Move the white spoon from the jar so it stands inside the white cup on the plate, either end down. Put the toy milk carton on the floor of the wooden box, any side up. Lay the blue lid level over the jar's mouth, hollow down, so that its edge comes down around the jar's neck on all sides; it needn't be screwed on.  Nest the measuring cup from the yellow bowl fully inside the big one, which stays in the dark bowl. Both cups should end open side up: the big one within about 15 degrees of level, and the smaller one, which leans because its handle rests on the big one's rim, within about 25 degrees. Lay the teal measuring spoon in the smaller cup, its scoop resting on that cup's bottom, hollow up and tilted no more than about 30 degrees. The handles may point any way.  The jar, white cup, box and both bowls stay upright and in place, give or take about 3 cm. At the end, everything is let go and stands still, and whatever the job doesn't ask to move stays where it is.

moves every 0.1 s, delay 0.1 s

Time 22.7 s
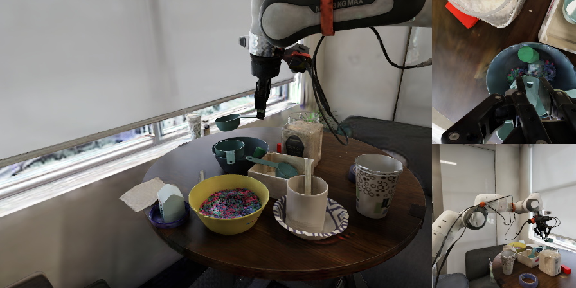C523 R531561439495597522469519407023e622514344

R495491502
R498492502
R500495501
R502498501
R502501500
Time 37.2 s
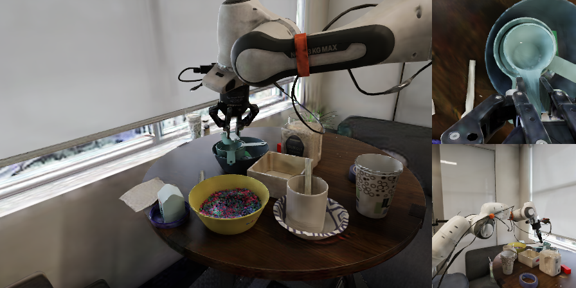C523 R510574435493595530600505508022e613524347

R500525498499497502490
R499514497499498503490
R500506497499499503490
R501501498499499503514
R501499498499499503508
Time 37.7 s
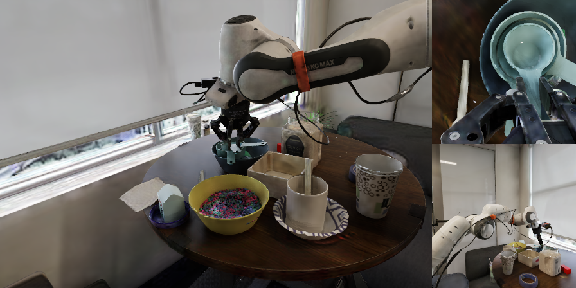C523 R510582435492595529599505511022e614524348

R501499498499499503508
R501499498
R503500497
R504502496
R503503496
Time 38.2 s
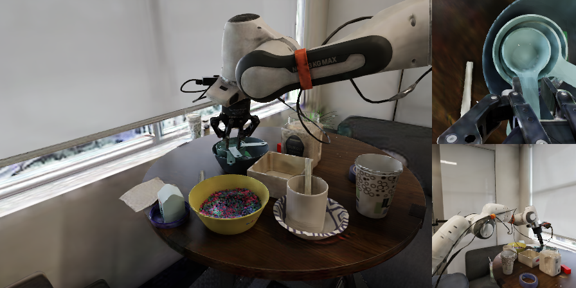C523 R510581436489595529599508511030e615523348

R502503497
R501502498
hold
hold
hold
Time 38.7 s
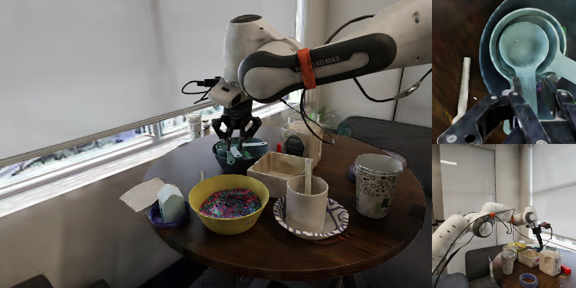C523 R511582435490595528599507512030e616521348

hold
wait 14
R499488498501501501500
R499475496502501502500
R490470483497509506540
R483469470491516510540
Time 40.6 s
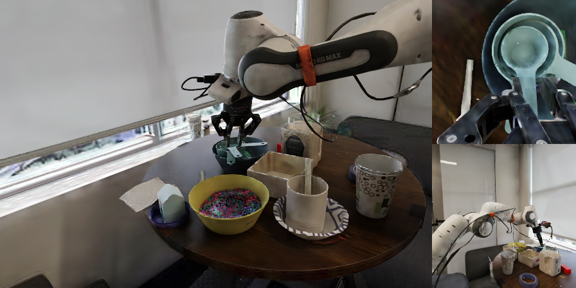C523 R510579435488595529599510511031e616521347

R474480455484526513539
R468490448479532515529
R464498445475536515520
R462502445474537514511
R461504447472538512500
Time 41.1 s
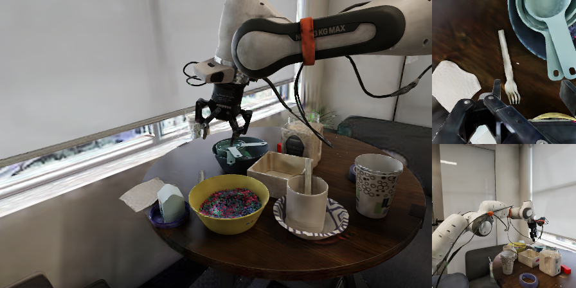C523 R498572419475596514593528475071e615521345

R460505448471539510500
R459505449470539508500
R459505449469539506500
R461505453471536504500
R463504456472534503500
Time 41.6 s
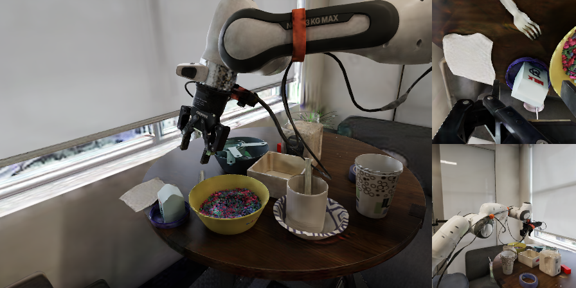C523 R483572398463593493565520426072e611524344

R469503466477527503500
R475503474482522502500
R484503486489514501500
R491502494495509500500
R494502498498505500500
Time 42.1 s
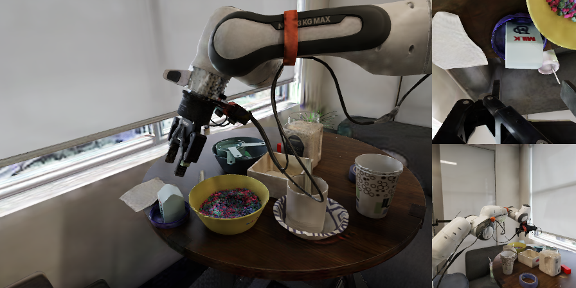C523 R474573387456588481541501409072e608527343

R496502499499503500500
R496502499
R497502499
R497502499
R497502499
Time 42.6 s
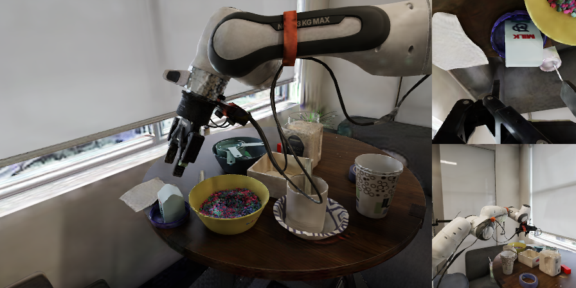C523 R473573387455587481538500408072e608527343

R498501500
hold
hold
hold
hold
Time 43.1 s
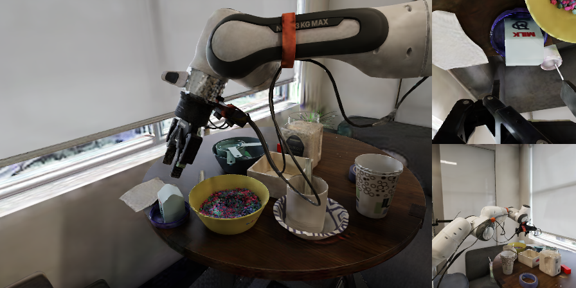C523 R472573386455587481538499407072e607528343

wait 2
R497512499501498499500
R492523497501496498500
R490535496501495498500
R489543497501495498500
R493540499501496499500
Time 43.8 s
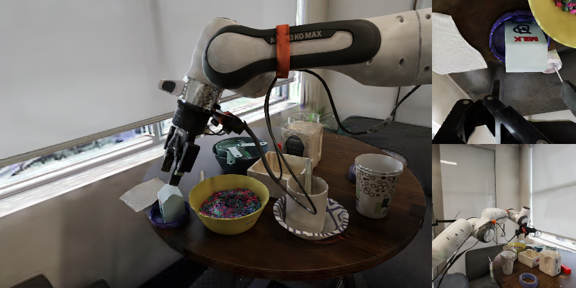C523 R470579385457588481539499408072e605531343

R496532502501497500500
R498521503502497501500
R501514502502497501500
R502507501502497501500
R503504500
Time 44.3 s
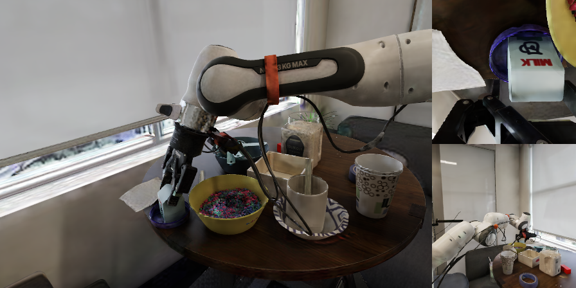C523 R468590385458588480540499408072e603536344

R504502500501498500460
R504501500501498500460
R504501499501498500460
R504501500501498500460
R504501499501499500460
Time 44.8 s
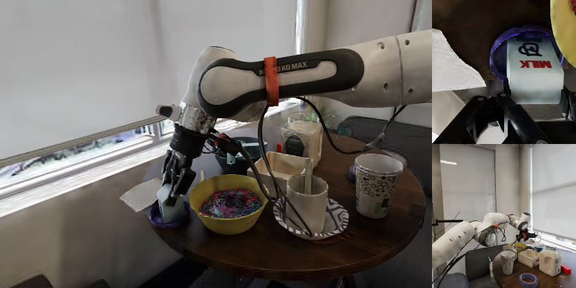C523 R468591386457588480541500409050e603536344

R504501499500499499460
R504501500500499499460
R504501500500500499460
R504501500
R503501500
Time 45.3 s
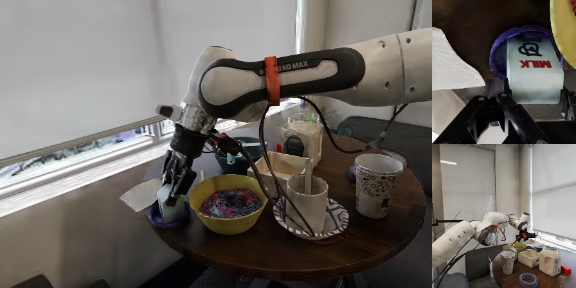C523 R468591385457588481542500409050e603535344

R502501500
hold
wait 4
R500487500500500501490
R499474500501500503490
R498455500502500505490
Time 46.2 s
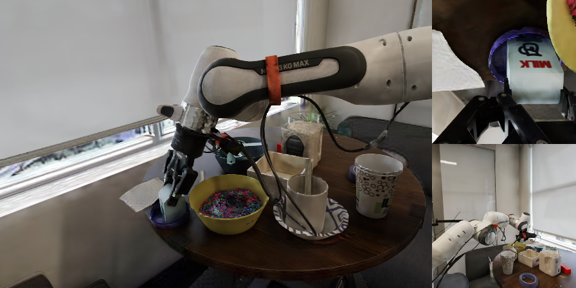C523 R469590386458589481542500409050e604534344

R497438499502500507490
R501429500502501508490
R504427501502503508490
R523442507500510505490
R540458512498517503490
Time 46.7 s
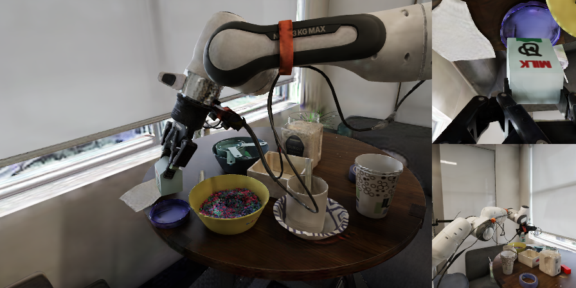C523 R469572388451586486540508409050e608526342

R559474519496525500490
R574484523496530498490
R582490523496532497490
R585493521496533497490
R585497518496532499490
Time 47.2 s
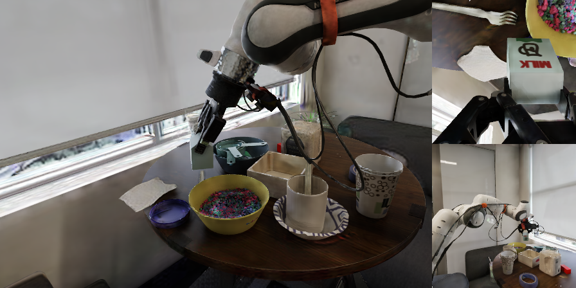C523 R491565400451587498511504401050e624508337

R582499517497531500490
R578503516498529501490
R574505516498528501490
R564504513499524502490
R554502511500521502490
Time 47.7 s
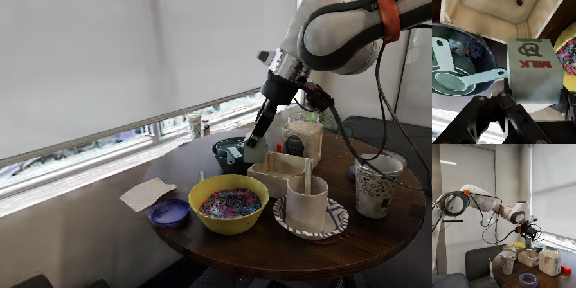C523 R523569411457589513473501404050e641495327

R537498507501517502490
R524495504502513502490
R508491501502508503490
R497488499502504503490
R490487499503502503490
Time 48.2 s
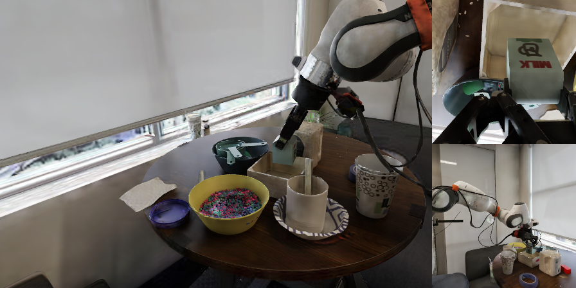C523 R540573414460590519456499410050e649492321

R487486499503501503490
R486486499503501502490
R485486499502500502490
R486487499
R488490500
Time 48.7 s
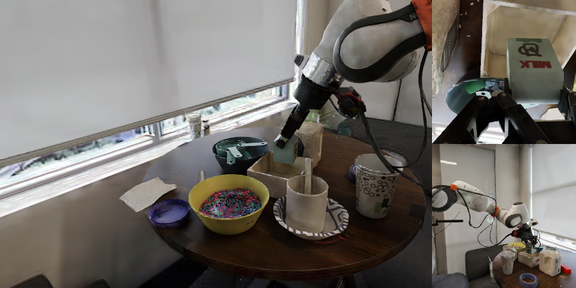C523 R540572414459589520455500411050e650491320

R492494502
R496498502
R498501502
R498503502
R498504501
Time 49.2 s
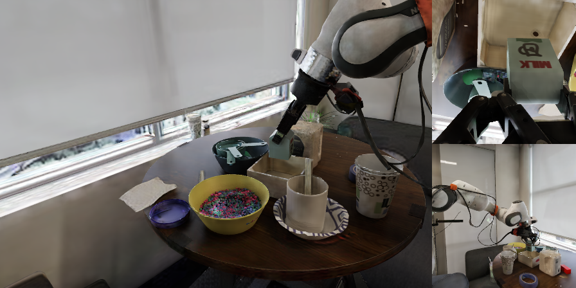C523 R538569414458588521455500411050e650491320

R499503501
R499502501
hold
hold
hold
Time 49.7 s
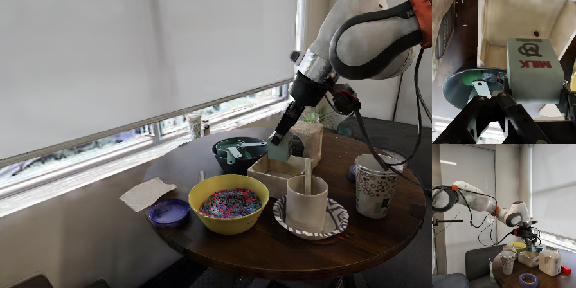C523 R537570414458588521455500411050e649492321

hold
R502500499
R502500499
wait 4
R501512499499501501490
R501525499498501503490
R501540499498501503490
R500549501499501503490
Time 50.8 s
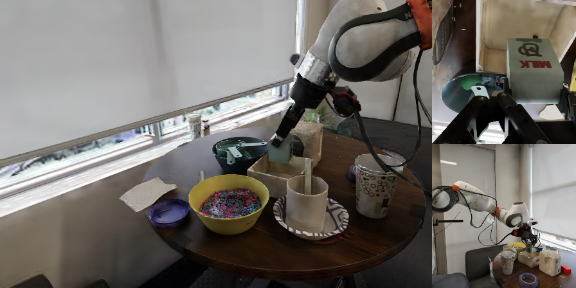C523 R537573414459589520454498411050e648492322

R499547502
R499541502
R498529501501499503490
R498520500501499503490
R498511500502499503490
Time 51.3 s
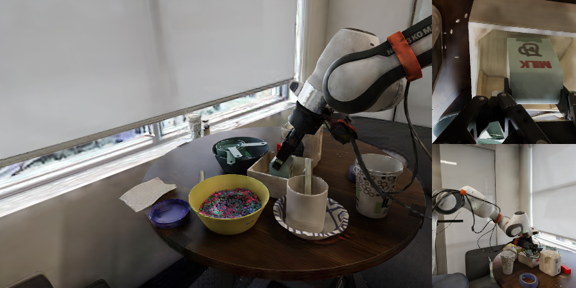C523 R538588414459589518454497411050e645494325

R498505500502500503490
R498503499502500503516
R498502499502500503516
R498502499502500503516
R498502499502500503510
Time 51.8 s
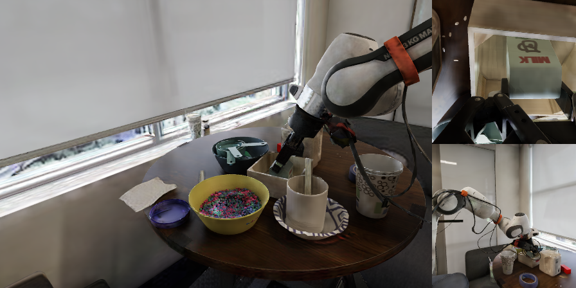C523 R538589414459589518454497411060e644494326

R500503498
R501503498
R501501498
hold
hold
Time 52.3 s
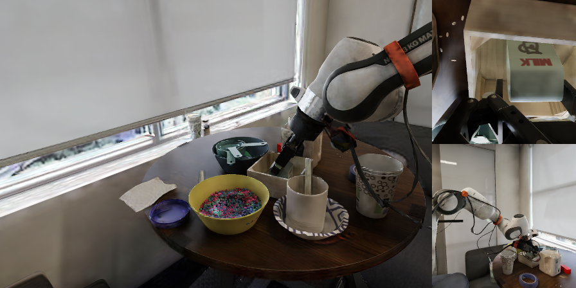C523 R537591414457588520454497411066e644494326

R501498499
R501498500
hold
hold
hold
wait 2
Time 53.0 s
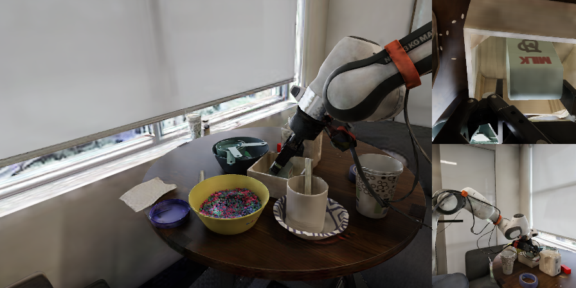C523 R537590414456588520454497411066e645494325

hold
R501486500
R501470500
R496451497499499499500
R491437494
R472447486499499497500
R454464479499498495500
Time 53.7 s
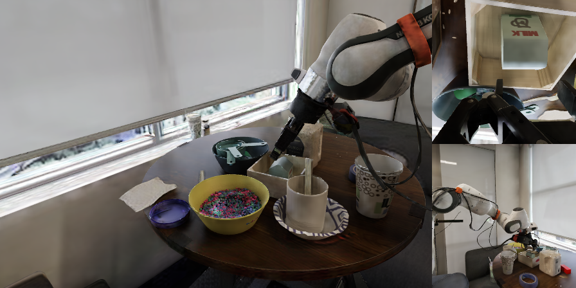C523 R535577413455587519456497410066e647493323

R435489471498498494500
R423506469498497493500
R416518471498497493466
R414523475498497493466
R413525477498498493470
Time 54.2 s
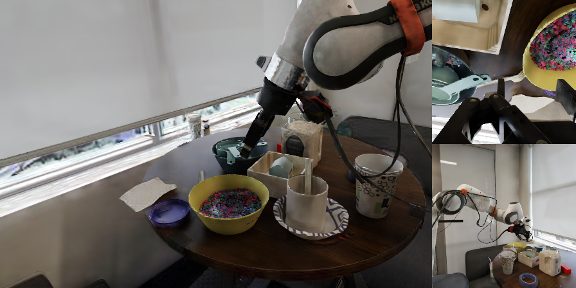C523 R514571397458590516462498407057e639495324

R413525478499498493480
R413526479499498493490
R413527479499499494500
R420526483500499494500
R427525486500500495500
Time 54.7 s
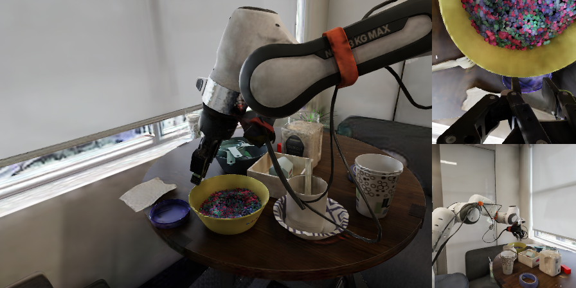C523 R485578383463592510469499405032e619508330

R441521493501501496500
R453517499501502497500
R469512506501503497500
R482508511502504498500
R490506512502504498500
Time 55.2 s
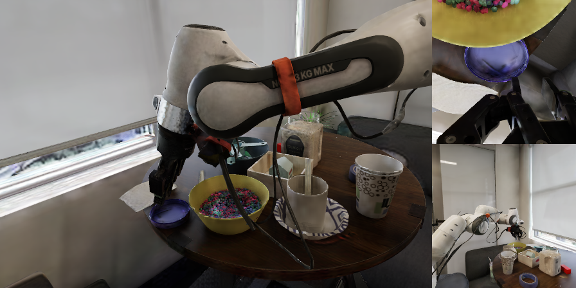C523 R468584376466594508473498404032e604523332

R495505511502504498500
R497506509502504498500
R498506508502504498500
R497505507502503498500
R497501506502502499500
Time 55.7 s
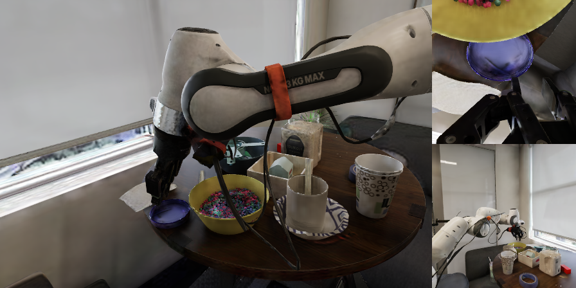C523 R467585378467594509471499404032e602528332

R497498504
R499497502
R500497501
R501499500
R502500500
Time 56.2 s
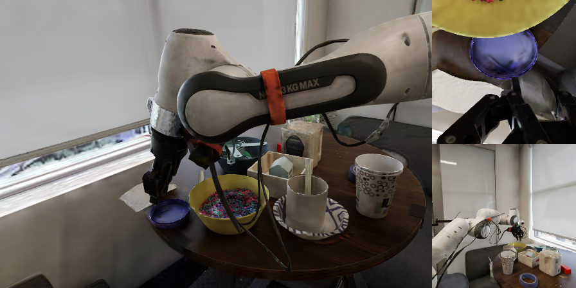C523 R465585379468594511470500405032e600530332

hold
hold
hold
hold
hold
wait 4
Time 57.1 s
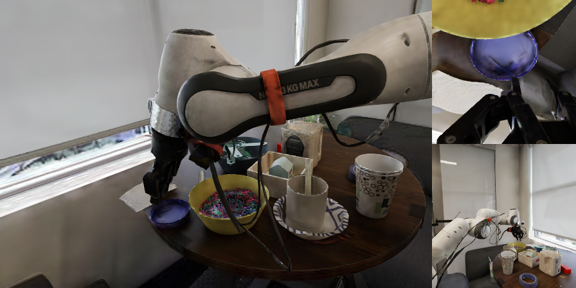C523 R466585379468594511470501405032e600530332

hold
R501498500
R501512494500500501494
R502526488500500501494
R501536487500500501495
R502540488
R502531492
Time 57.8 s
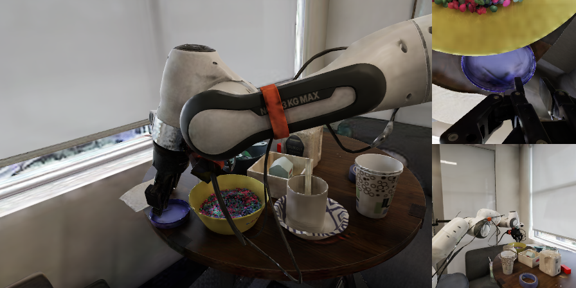C523 R466593377468594510470500405026e601529332

R502521495
R501509498
hold
R500498500500501501474
R499498500500501501474
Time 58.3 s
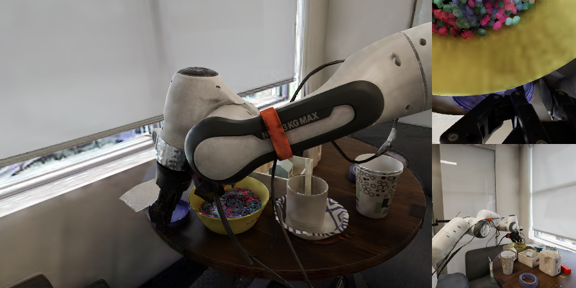C523 R466600376468594510471500404024e601529332

R499498500500501501477
R498499500500501501488
hold
hold
hold
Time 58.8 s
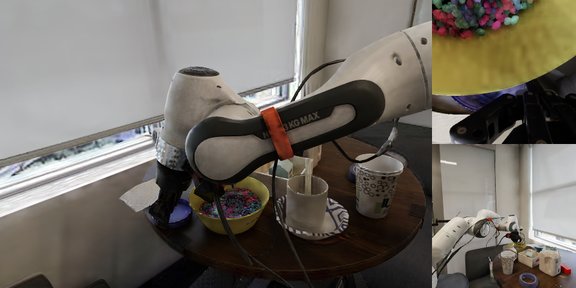C523 R466600376468594510470500405004e601528332

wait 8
R497486500501500502496
R495472500501500503496
R493457500502500505496
R491446500502500506496
R495443503502502505496
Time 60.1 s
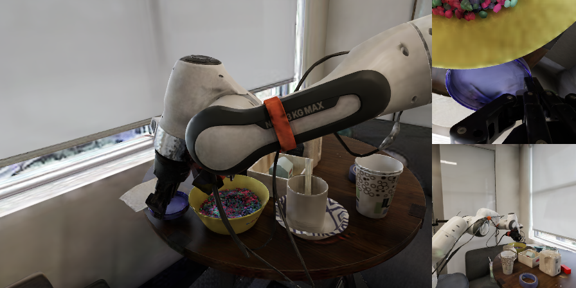C523 R465592376464592512469500405004e602526331

R499443506501504505496
R519453518500511502496
R537462531498518499496
R555470542497524496496
R568475547496527495496
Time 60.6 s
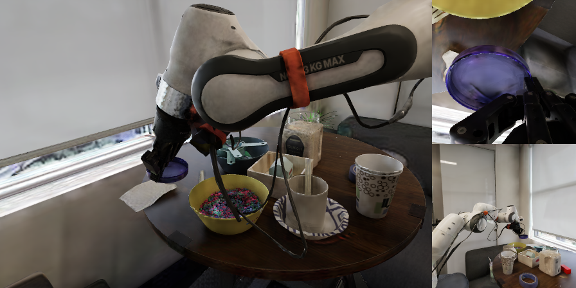C523 R467572382459589519458499409004e607519330

R574477548496529495496
R577478546496530495496
R578479544496530495496
R577481542496530496496
R576483542495530496496
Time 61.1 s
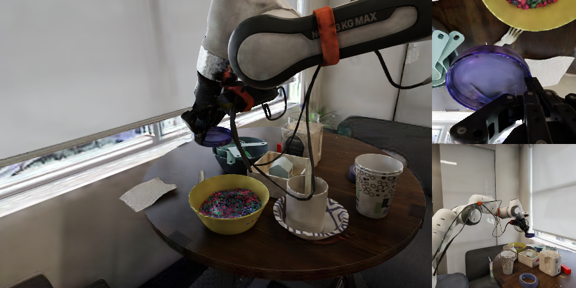C523 R492561404471591530427499432004e618509330

R575485542495531496496
R573487543496531497496
R571489544496531497496
R570491544496531498496
R570492544496531498496
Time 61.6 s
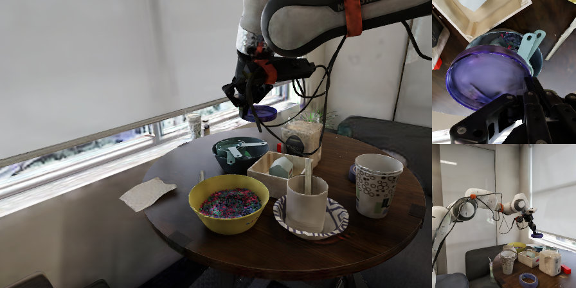C523 R519554423486592535406498467004e626503330

R569493544497530498496
R567494543497530498496
R559494538497527498496
R550494534497525498496
R536494526498519498496
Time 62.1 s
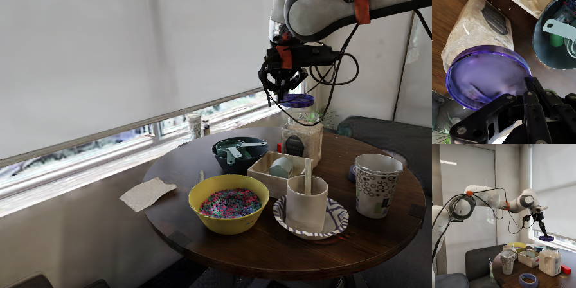C523 R547551442501593536400498506004e631502333

R524495520498515498496
R510499512498509498496
R500502506498504498496
R494503503
R493503501
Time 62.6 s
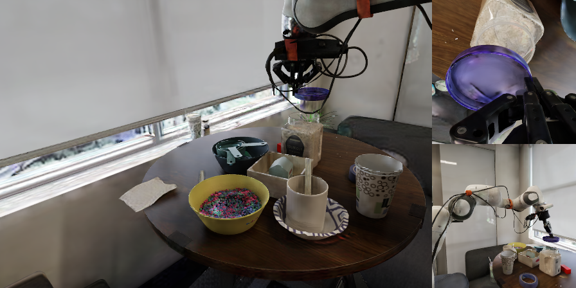C523 R557549448506594535402498522004e632502335

R493502500
R494502500
R494501501
R494499501
R495498500
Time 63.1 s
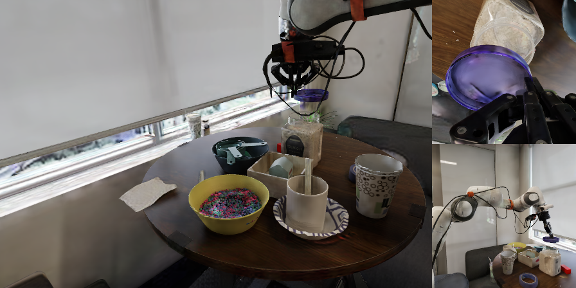C523 R556550448509594534403501523004e630504336

R497498499
R499498499
hold
hold
hold
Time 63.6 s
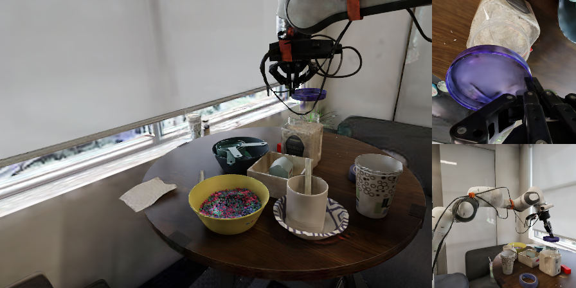C523 R555550448508594533403500523004e629505337

hold
hold
hold
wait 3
R501512500
R500524501
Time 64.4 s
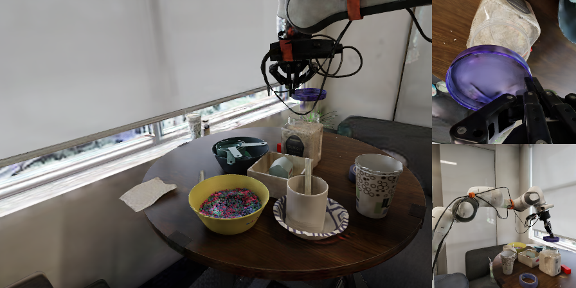C523 R555550448508594533402501522004e629505337

R500531502
R499533503
R499527503
R499520502502501502496
R499511502503502502496
